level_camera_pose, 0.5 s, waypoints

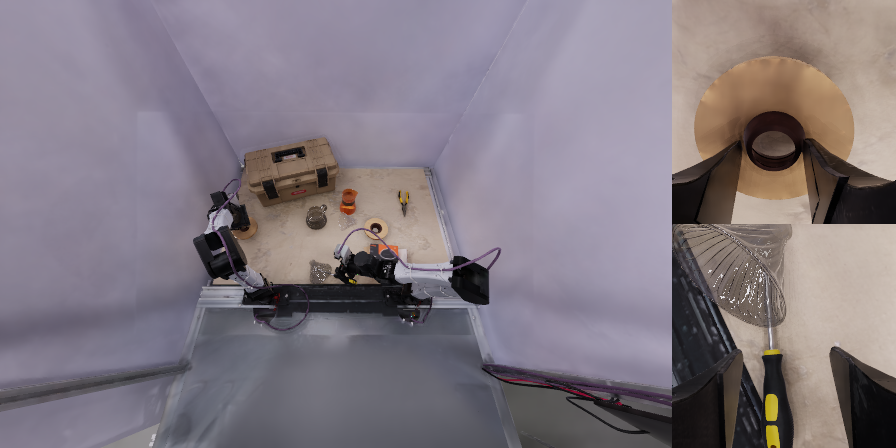R 21 887 270, -79 53 31, 41 8 91, 65. L -438 895 481, -13 89 44, 95 -2 32, 44. Camera 961, 1 88 48, 100 -1 0
R505722318421553531541508591065 L391724370487589544595498532044

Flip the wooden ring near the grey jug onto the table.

R505721318420551533542506591066 L389730369486590542594499533000
